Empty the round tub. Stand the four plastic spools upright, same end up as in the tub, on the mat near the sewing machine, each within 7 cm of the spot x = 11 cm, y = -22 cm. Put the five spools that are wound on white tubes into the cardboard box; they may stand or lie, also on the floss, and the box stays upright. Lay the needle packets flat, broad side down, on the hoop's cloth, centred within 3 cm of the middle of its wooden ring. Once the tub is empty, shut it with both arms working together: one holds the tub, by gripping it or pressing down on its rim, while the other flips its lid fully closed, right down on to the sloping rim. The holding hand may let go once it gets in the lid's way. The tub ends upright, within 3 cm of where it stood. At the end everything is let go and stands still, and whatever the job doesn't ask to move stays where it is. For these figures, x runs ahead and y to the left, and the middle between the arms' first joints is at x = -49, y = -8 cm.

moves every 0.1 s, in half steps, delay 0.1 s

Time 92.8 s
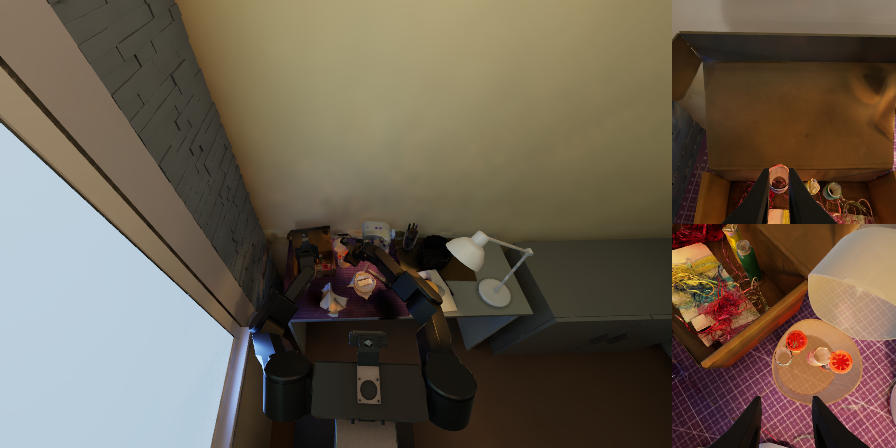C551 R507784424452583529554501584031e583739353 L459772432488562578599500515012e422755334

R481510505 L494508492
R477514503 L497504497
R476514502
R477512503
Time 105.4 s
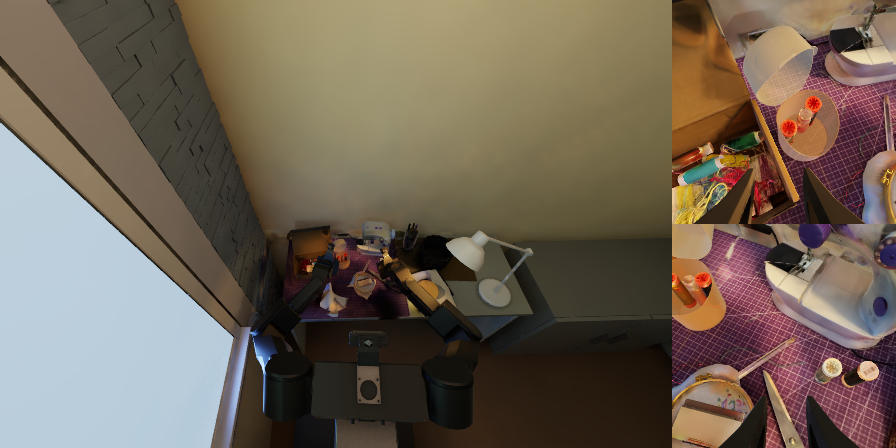C551 R548778413467566568590499544024e617752325 L493777419526567570593500464030e424756334

R519490495 L514504533486526509500
R513490500e505504491 L511508532489522509500
R513490500e504504492 L514510533489522506500e517472533
R511492501 L511522532493510504500
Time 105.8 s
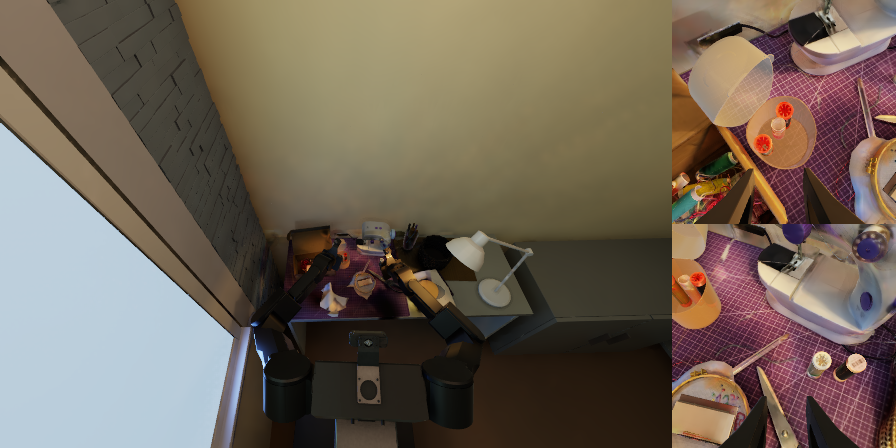C551 R549778412467565568590499544024e618753324 L497779422536573558585501447030e425751339

R508494501 L512522534
R506494501 L514518527
R506494501 L506512526
R504498499 L500502518
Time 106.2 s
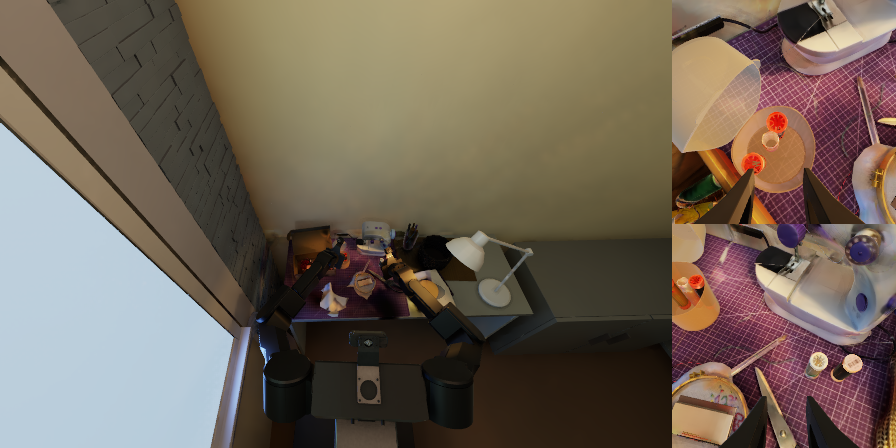C551 R549777413467565569590499544024e618753323 L500785426537575555584498446030e429751342

R504500499 L500502516
R506502501 L501502517
L502504519
L504502517
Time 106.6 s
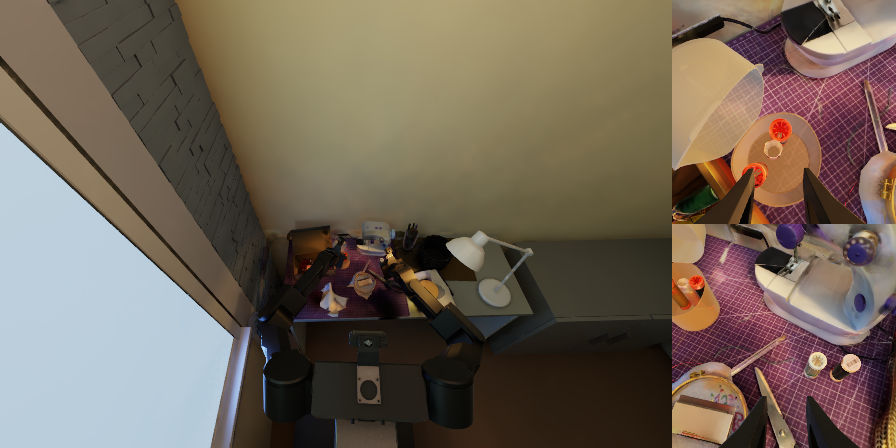C551 R550777413467565569590499544024e619753323 L501787428537575555584498446030e432751343

L502502519
L502502519
L500498513
L498494510
